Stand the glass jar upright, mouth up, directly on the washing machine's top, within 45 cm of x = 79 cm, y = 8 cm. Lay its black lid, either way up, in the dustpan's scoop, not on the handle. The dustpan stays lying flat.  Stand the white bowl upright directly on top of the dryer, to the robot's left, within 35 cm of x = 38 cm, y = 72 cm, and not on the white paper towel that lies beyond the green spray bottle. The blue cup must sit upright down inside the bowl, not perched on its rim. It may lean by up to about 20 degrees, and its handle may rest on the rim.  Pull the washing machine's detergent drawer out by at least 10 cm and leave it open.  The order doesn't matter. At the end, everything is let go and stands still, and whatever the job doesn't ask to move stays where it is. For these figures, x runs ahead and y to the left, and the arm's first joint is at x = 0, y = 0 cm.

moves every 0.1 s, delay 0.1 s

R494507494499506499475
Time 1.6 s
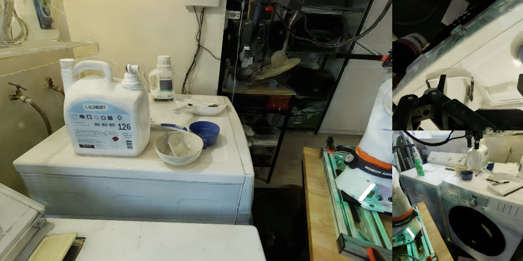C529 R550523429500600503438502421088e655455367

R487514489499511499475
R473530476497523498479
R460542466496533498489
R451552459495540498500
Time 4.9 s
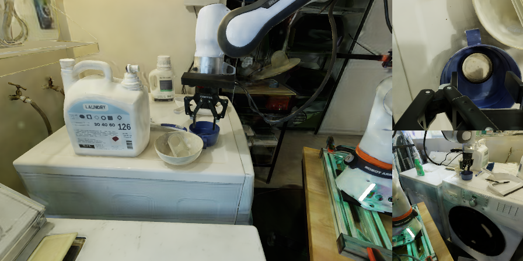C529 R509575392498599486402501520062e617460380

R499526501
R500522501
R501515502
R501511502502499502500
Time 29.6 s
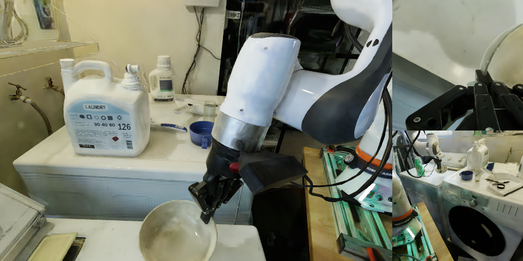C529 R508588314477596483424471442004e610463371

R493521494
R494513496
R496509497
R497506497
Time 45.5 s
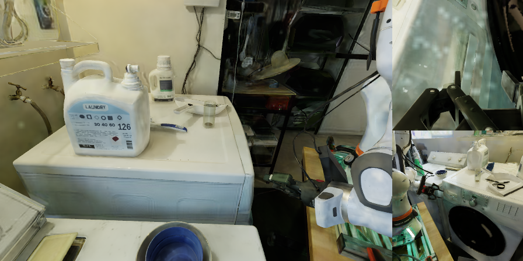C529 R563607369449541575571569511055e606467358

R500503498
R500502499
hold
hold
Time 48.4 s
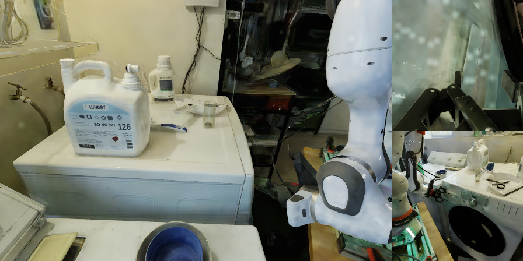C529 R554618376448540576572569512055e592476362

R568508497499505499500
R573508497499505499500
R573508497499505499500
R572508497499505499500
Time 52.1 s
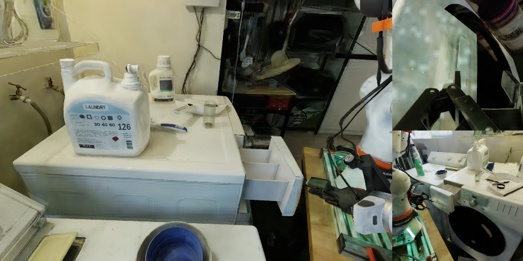C529 R596611369463542583574567500055e601472352

R490474469501506502500
R488476472501505502500
R487480483503503502500
R487482492503501502500
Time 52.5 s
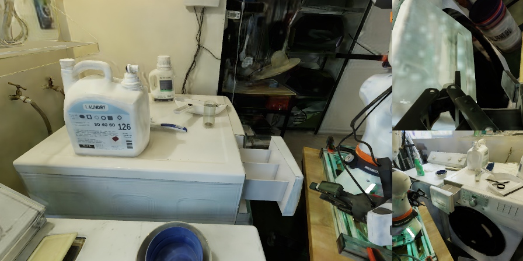C529 R597607359470544585574567492055e605469352

R487484499503499502500
R487486502503499502500
R487486502503498503500e509494501
R487486502503498503500
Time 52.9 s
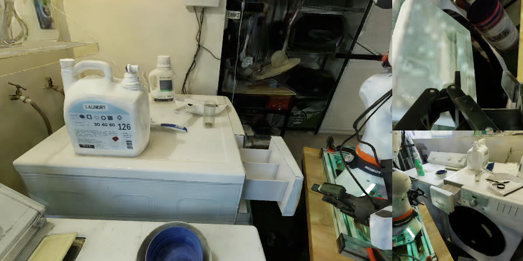C529 R597607357471544585574567491055e605469351

R488487502503498502500
R490490501
R493494501
R496497501
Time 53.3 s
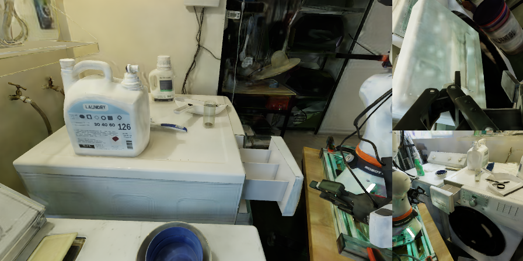C529 R594604358469541586573568494055e607468351

R499500501
R501502501
R502502501
R502502501
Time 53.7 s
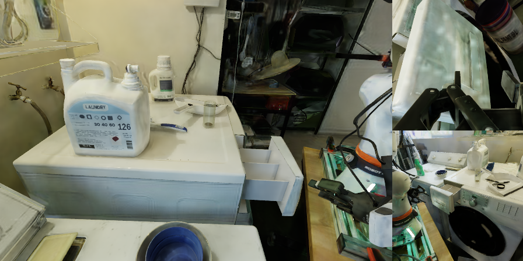C529 R593603357468540586573569495055e608467352

R502502501
R502502501
R502502502
R502502501
R502502501
R501502500
R501502500
R501502499
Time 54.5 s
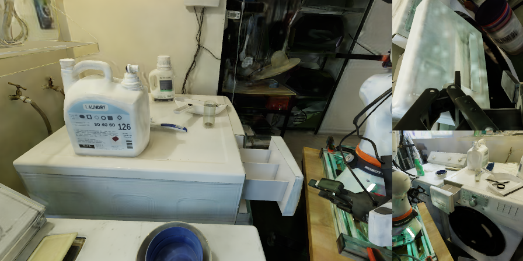C529 R594603358469540586573568495055e608467352

hold
hold
hold
hold
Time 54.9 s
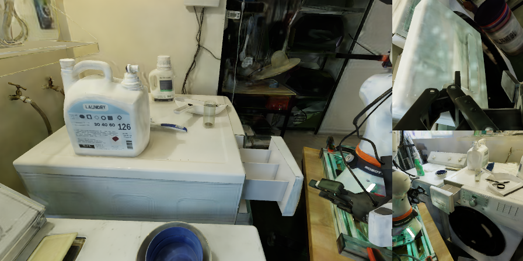C529 R594603358469540586573568495055e607468352

hold
hold
hold
hold
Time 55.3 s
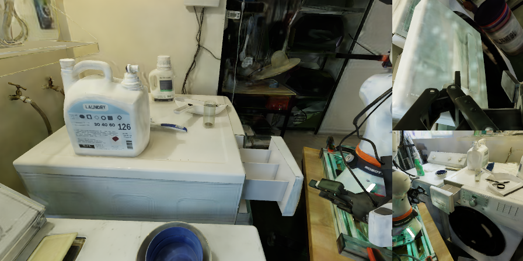C529 R594603358469541586573568494055e607468352

hold
hold
hold
hold
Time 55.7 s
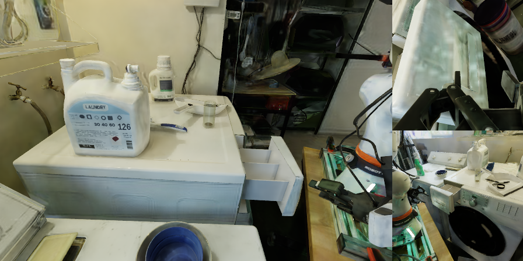C529 R594603358469541586573568494055e607468352

hold
hold
hold
hold
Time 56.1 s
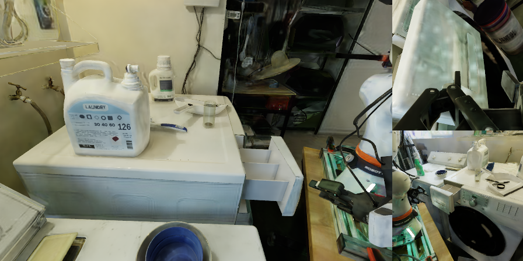C529 R594603358469541586573568494055e607468352

done
